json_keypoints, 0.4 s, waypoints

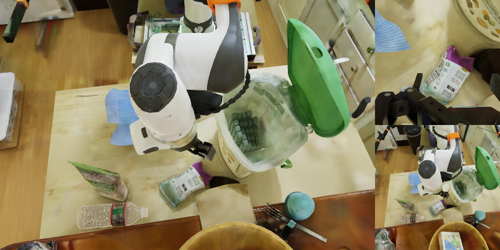R 627 -46 182, -12 14 -98, 47 88 7, 84. Camera 881 -47 822, -45 0 -89, 1 100 -1
{"arm": {"points": [641.0, -63.0, 300.1, 602.2, -92.4, 178.6, 651.0, -0.2, 185.6]}}

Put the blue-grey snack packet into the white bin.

{"arm": {"points": [697.5, -94.9, 179.5, 634.3, -90.8, 64.9, 724.9, -37.9, 64.8]}}
